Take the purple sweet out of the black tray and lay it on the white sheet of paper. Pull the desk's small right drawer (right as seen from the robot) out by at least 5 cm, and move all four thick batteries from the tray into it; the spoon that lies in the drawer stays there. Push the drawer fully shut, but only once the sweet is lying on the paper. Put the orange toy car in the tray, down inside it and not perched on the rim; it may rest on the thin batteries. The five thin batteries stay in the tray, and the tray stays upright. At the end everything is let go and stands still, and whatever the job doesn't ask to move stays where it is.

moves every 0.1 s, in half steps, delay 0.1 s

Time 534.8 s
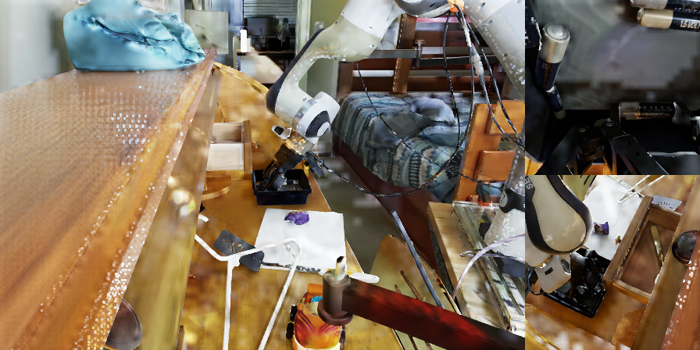C523 R497628508442581493512500401049e585488461

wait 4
R503482501
R504460499
R528440503
R549422505
R568418507
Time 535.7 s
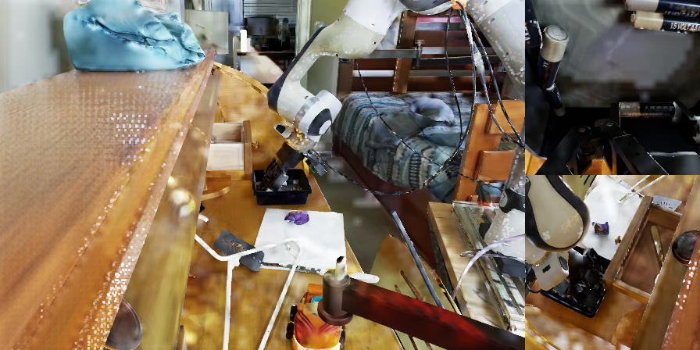C523 R500624508442581493512501401049e587485460

R577420506
R556438501
R531456496
R510472493497496502490
R497482492497496502490
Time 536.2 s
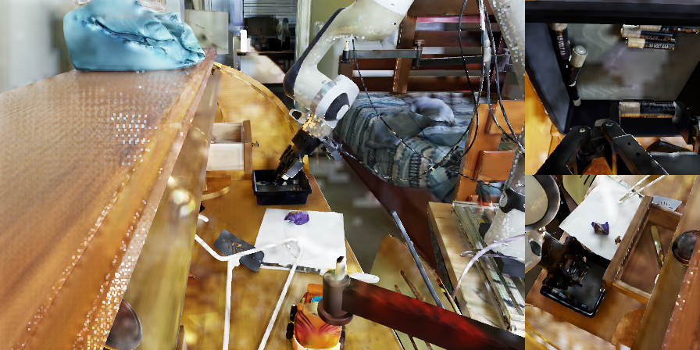C523 R510616509443582495510501401049e594477458

R492486496497496502490
R493486500
R493488504
R495492503
R497496502
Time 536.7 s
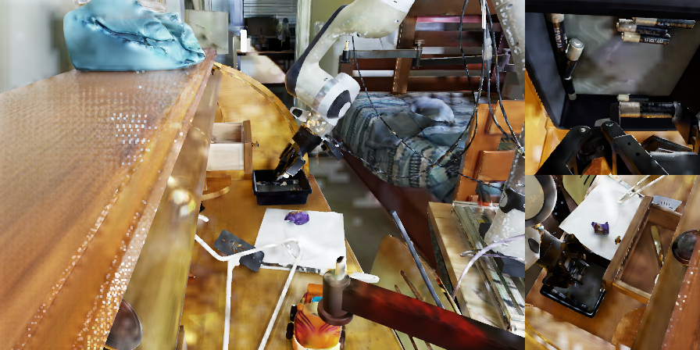C523 R510614509442581493513500401049e595476457

hold
hold
hold
hold
hold
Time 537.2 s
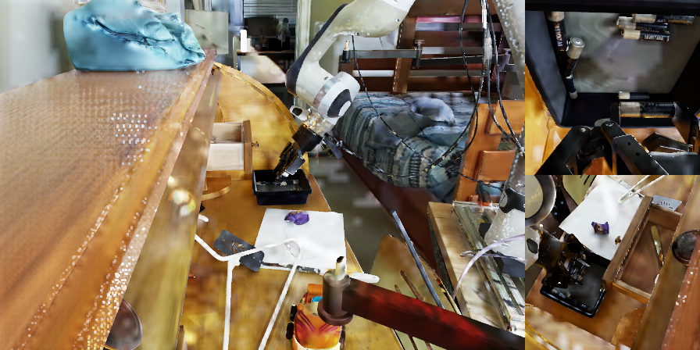C523 R510614509442581492512499401049e595475457

hold
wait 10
R494480492499500503490
R493456483500502507490
R488414467501504512490
R488378453498506516490
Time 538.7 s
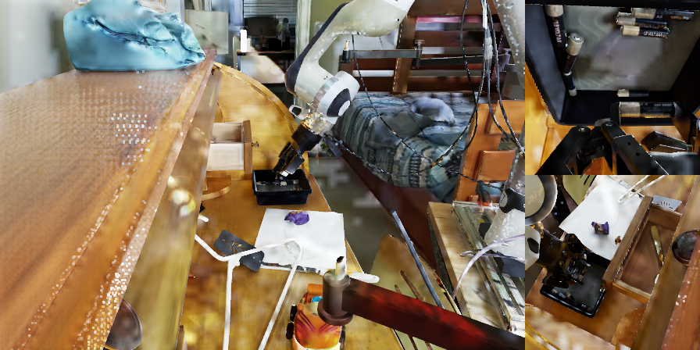C523 R509612508441581493512500401049e596474456

R492352438497506517490
R501340430497506517490
R506338426497506514490
R509340424497506514490
R495352424497504509490
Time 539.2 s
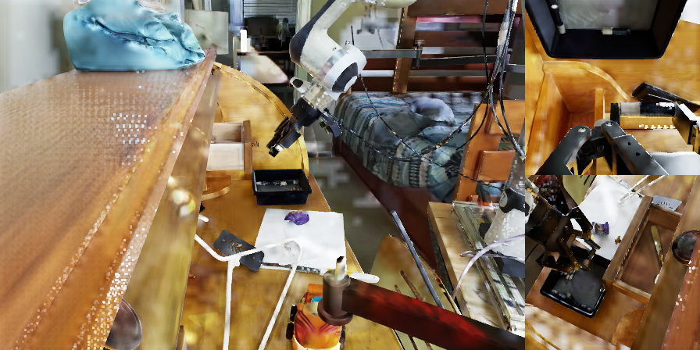C523 R504585500433574495508501400049e607463444

R480362427497502507490
R457396437
R442426450
R435454464
R422482481
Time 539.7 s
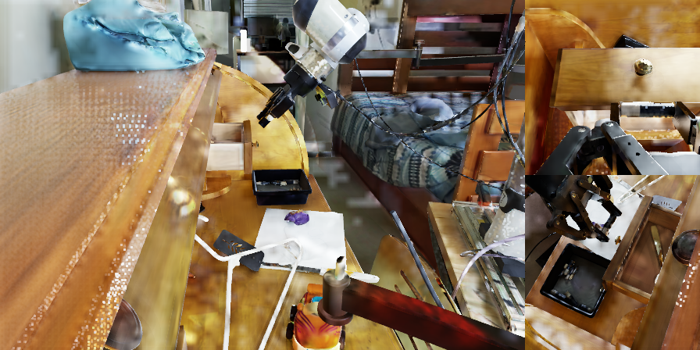C523 R496566489431572494508499400049e615457435

R410502491
R401518500
R394536504
R392544508
R403542510
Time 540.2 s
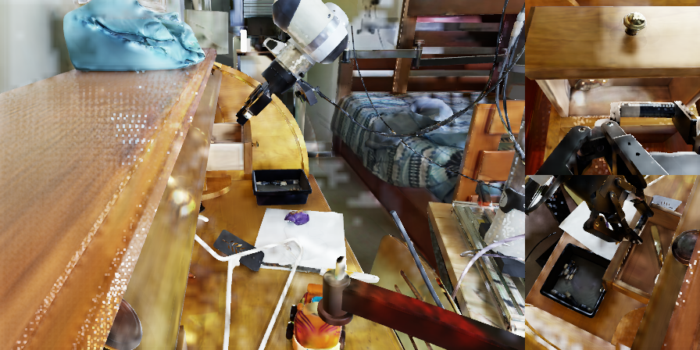C523 R482564485431572493509499400049e608460437

R410550510
R415554509
R435544510
R442546510
R449542510
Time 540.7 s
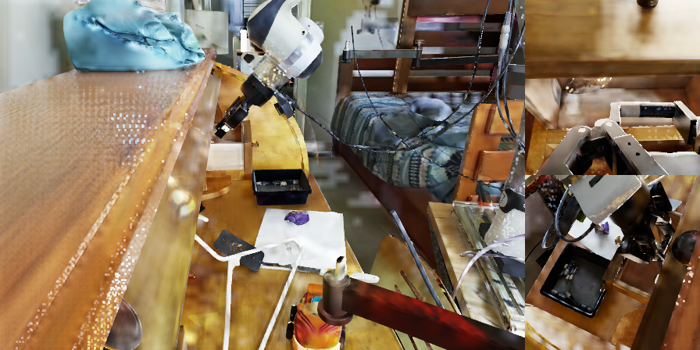C523 R468573485432573493509499400049e596468442

R452540508
R458534506
R463530506
R466524506
R471520507
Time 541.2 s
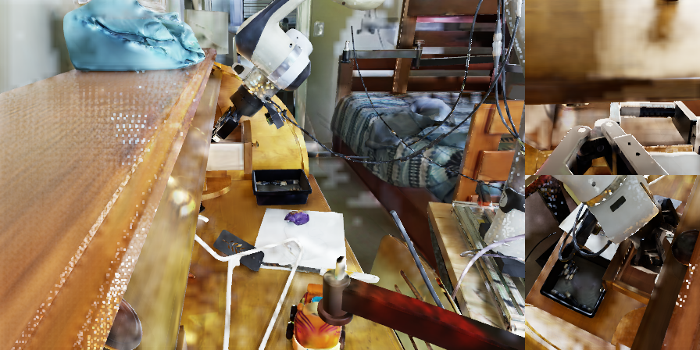C523 R463579485432573493508499400049e590473444

R473518506
R476518507
R475518505
R477516506
R482512505
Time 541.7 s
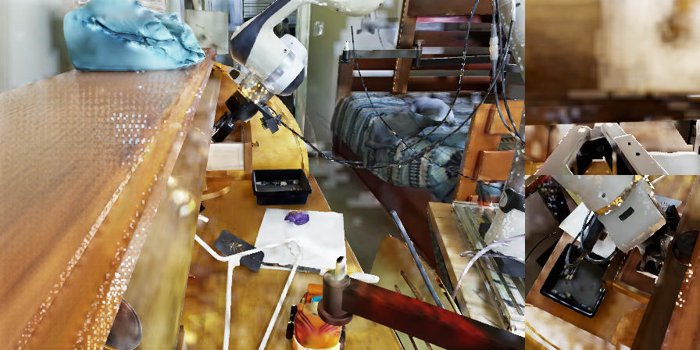C523 R460582485432573493508498400049e588475445

R485508506
R487506506
R490504507
R492504506
R493504504
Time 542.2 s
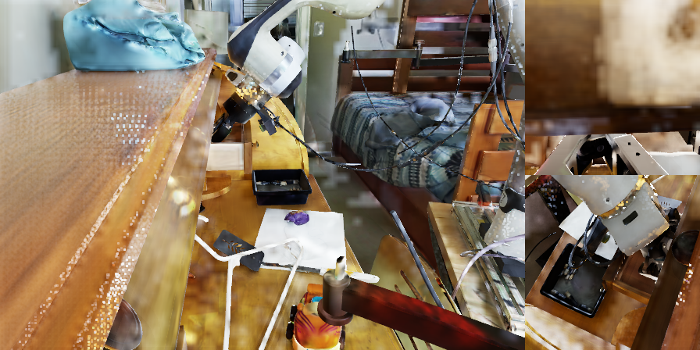C523 R459583485432573494507499400049e587476445

R495502503
R498500504
hold
hold
hold
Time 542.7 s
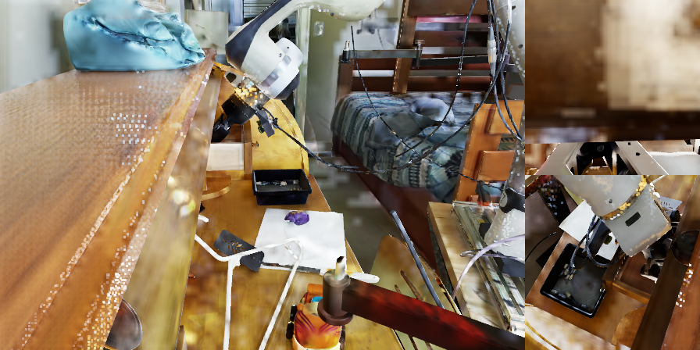C523 R458583486431572495507500400049e586477446

hold
hold
hold
hold
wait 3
R502500499500500500514
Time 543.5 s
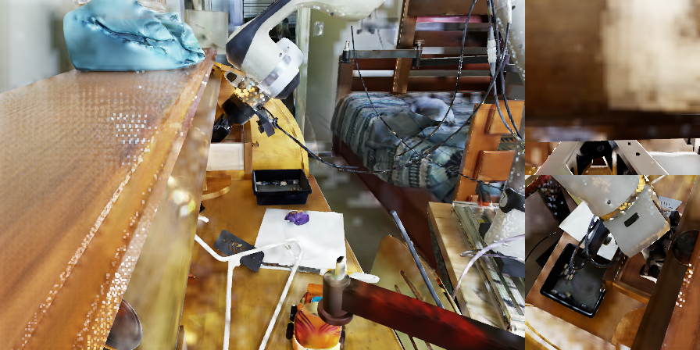C523 R458583486431572495507500400049e586477446

R502500499500500500511
R502500499500500500511
R502500499500500500505
hold
hold
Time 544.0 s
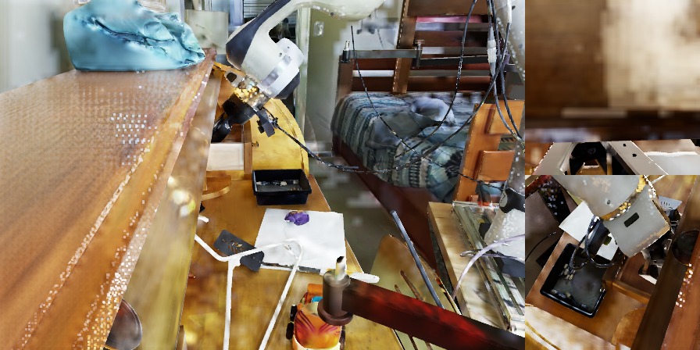C523 R458583486431572495507500400059e587476446

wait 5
R519482499
R536462503
R560436503
R582414500
R599414496
R608424492
R605440492
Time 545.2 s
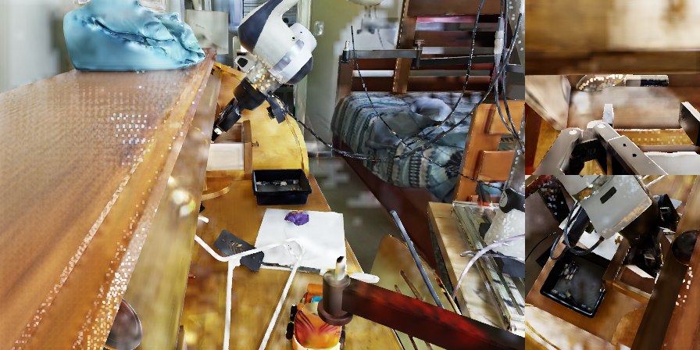C523 R466573488430571497506502400059e594470443

R611458493
R612468494
R616472497
R588478494
R588490498497498499513
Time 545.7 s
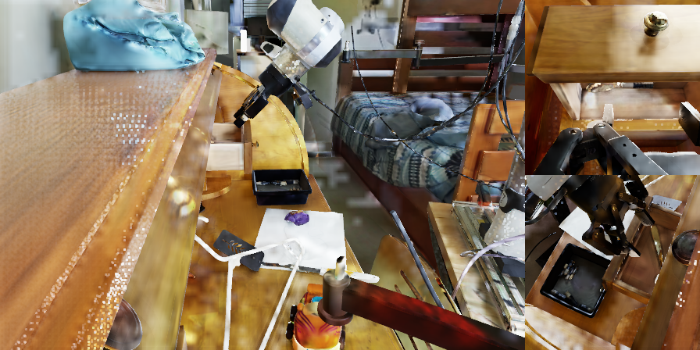C523 R485565490431572497506501400059e608460438

R589502503497498499513
R598512509497498499511
R594530518
R585542522496498498500
R573552523
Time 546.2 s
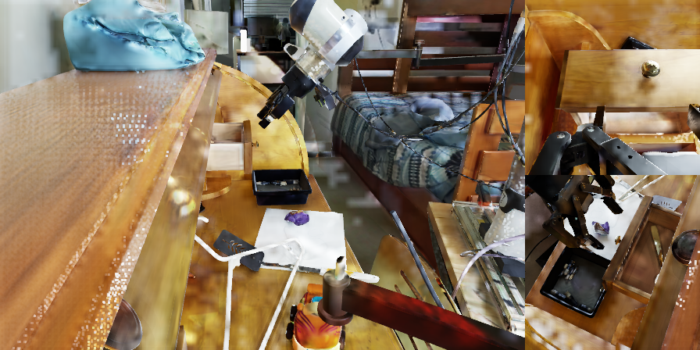C523 R500569493431573497506502400073e614458436

R557566524497498485500
R541576525497500471500
R522560519498500472500
R510570522498504465500
R503580529500506461500
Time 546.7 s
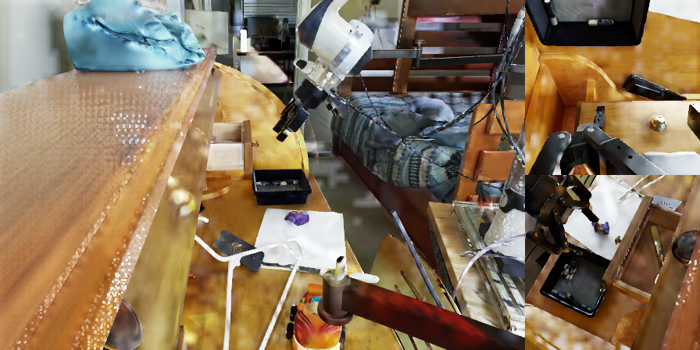C523 R509581496441581495508500400073e613459439

R497568528500506468500
R498576533501508466500
R501584538502510460500
R501566533502510467500
R508570533502508467500
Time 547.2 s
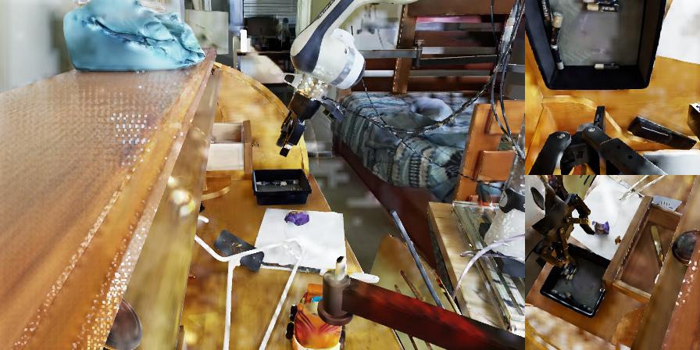C523 R512593500461592497507500400073e606463443

R518574534501508466500
R525572534501508466500
R534572535501508466500
R537566533502508467500
R536560531501508470500
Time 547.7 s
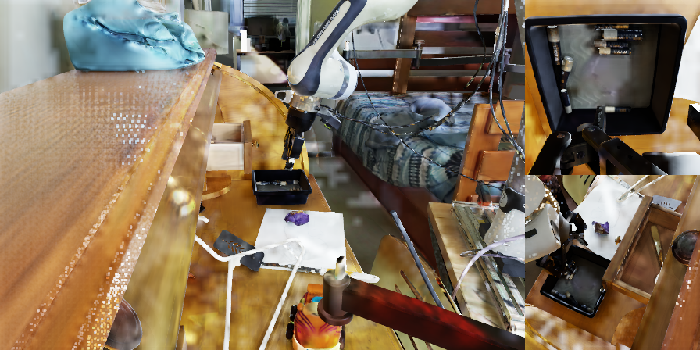C523 R518606504478598498506499400073e599468446

R531550528502506474500
R522536521503506479500
R518530519502506482500
R515524519502506482500
R514520517503506483500
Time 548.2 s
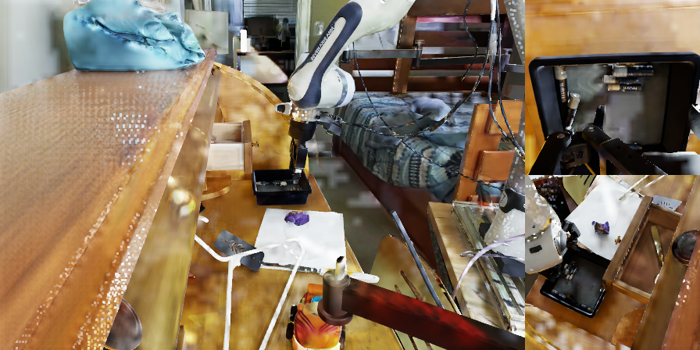C523 R523613506488599498505499400073e594471447

R512518518504506485500
R511518517503506486500
R511518517503506486500
R511518517503506486500
R508514516504506488500
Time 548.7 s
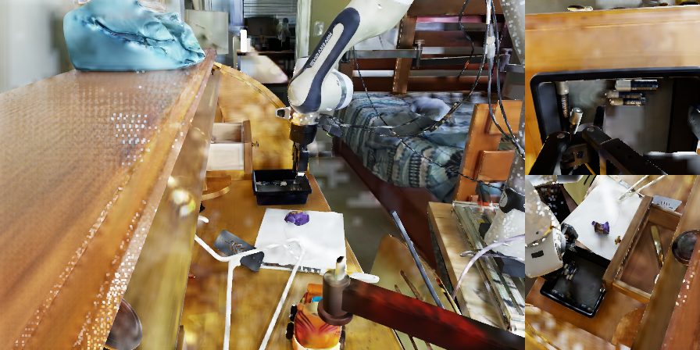C523 R526616508493600498504499400073e592473448

R505508514505504489500
R501504512503504491500
R501502512503504491500
R501502512503506493500
R501502512504506492500
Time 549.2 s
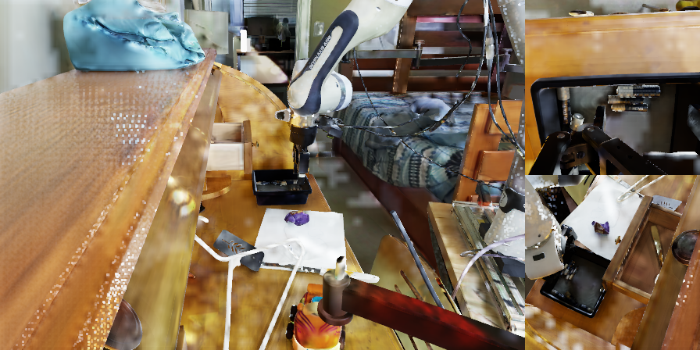C523 R527616508495600499504499400073e591473448

R500502510503506493500
R499502506502504496500
hold
hold
hold
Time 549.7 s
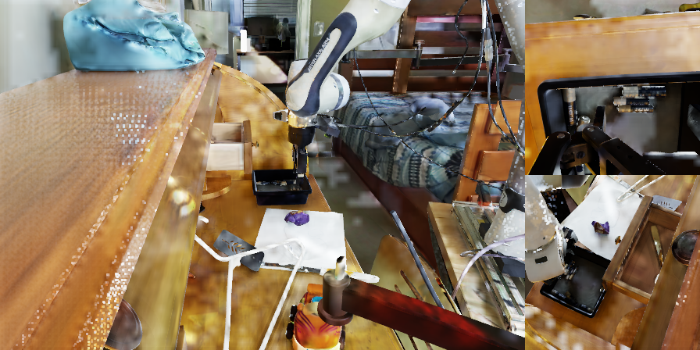C523 R526617509498600500502500400073e590474448

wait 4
R501514497
R502528499500502500500
R502540499
R497548499
R492538503
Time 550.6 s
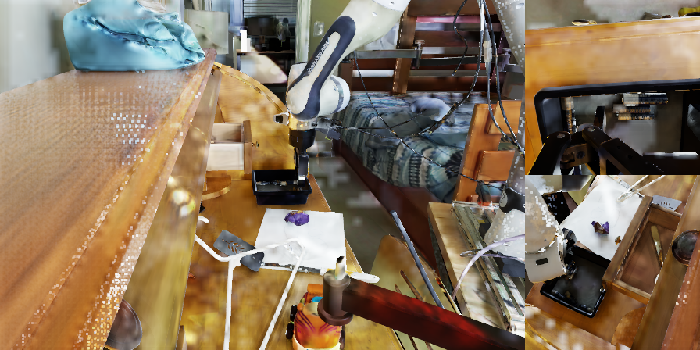C523 R528620509500600500502500400073e589476448

R488536503
R488530503499504506500
R488528503500504507500
R488522503500504507500
R488522503500504507500
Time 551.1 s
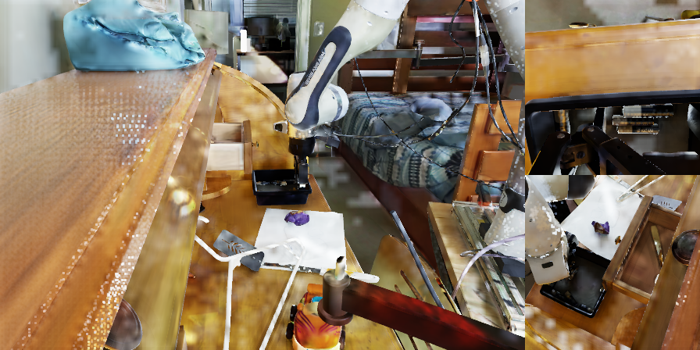C523 R528625509501600500502500400073e586479449

R488522503500504507500
R488524503500504507500
R488522503499504506500
R488518503499502506500
R488512503500502507500
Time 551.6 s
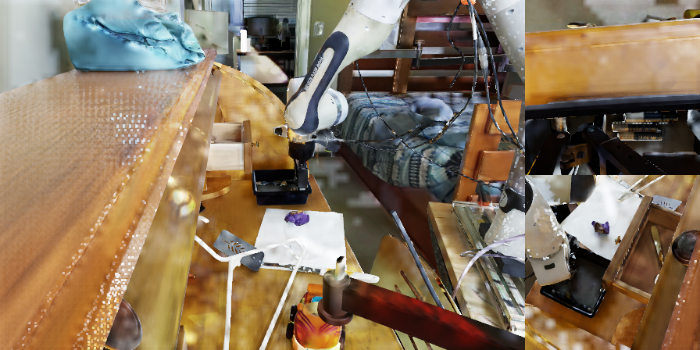C523 R528628509501600500502500400073e585480450

R488508503498502508500
R489506502498504508500
R489506502498504508500
R492504503
R497504502
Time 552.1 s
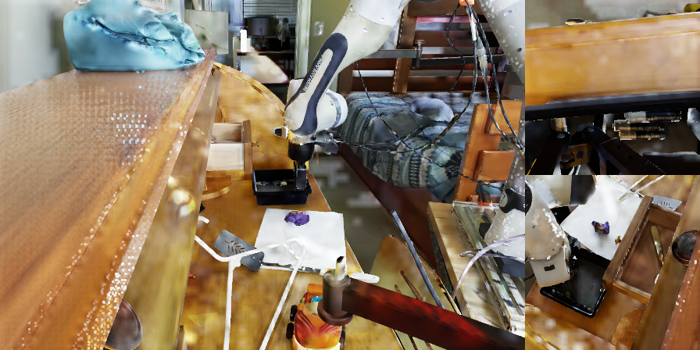C523 R527629509499600500499500400073e585481451

hold
hold
hold
hold
hold
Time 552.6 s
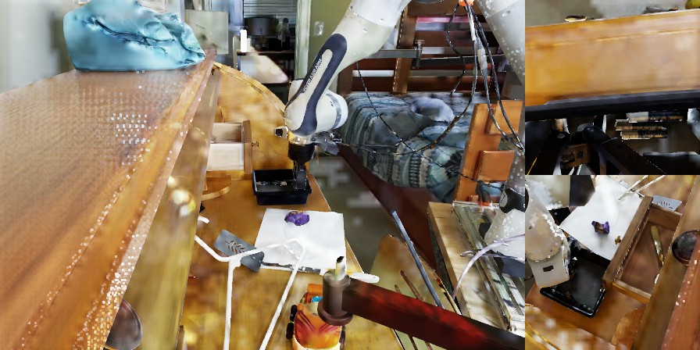C523 R527629510497600500500500400073e585481452

R500500500501498497460
R500500500501500497460
R500500500501500497460
R502500499501500497460
R502502496499500498460
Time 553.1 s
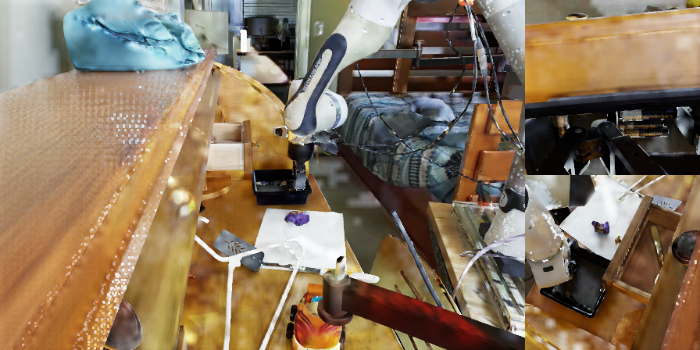C523 R526629510497600500500500400051e585481452

R507504496501500497460
R505504497501500497460
R505504497501500497460
R505504497
R505504497
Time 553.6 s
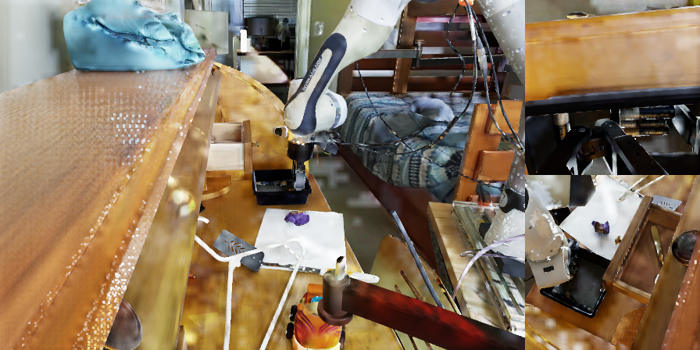C523 R526629510497600500500500400049e585481452

R505504497
R505504497
R505488497
R505470497
R505448497
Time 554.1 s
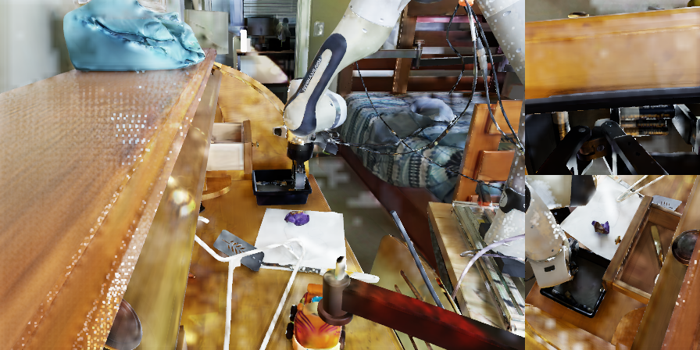C523 R526629510497600501501501400048e585481451

R503426498
R502412499
R502406499
R503424498
R507446496
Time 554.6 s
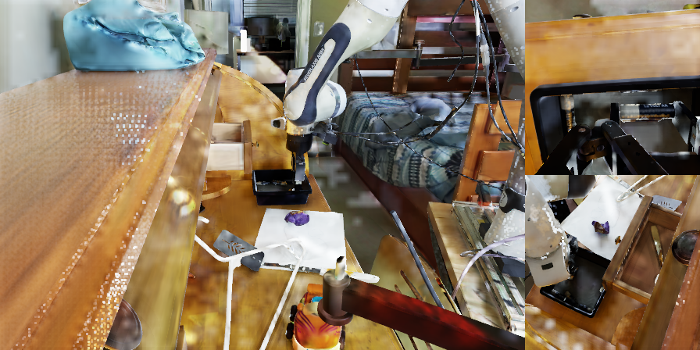C523 R526620510499600500502500400048e587477449

R508464494
R508474494
R507476496
R503474498
R502474499
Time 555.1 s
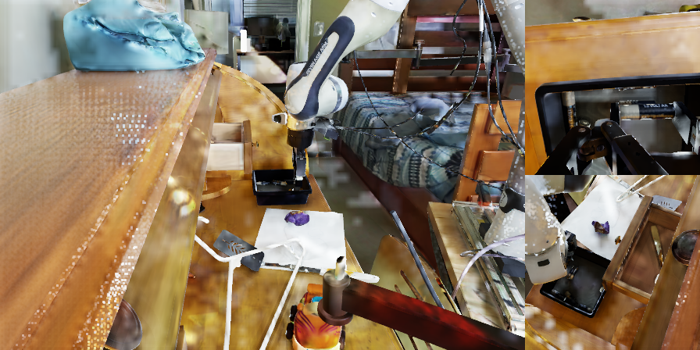C523 R526618509499600500501500400048e589475448

R502480499
R503488498
R503496498
hold
R499504503
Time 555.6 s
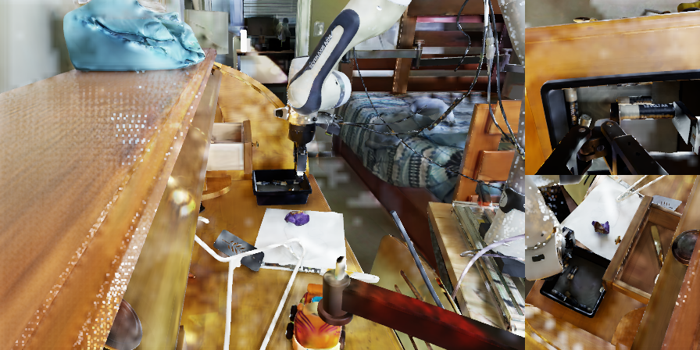C523 R527615509498600500500500400048e591473447

R498504504
R498504504
R498504504
R498504504
R498504504
R498504504
R498504504
R498504504
R498504504
R497504502
R495502503
R495502503
R497500502
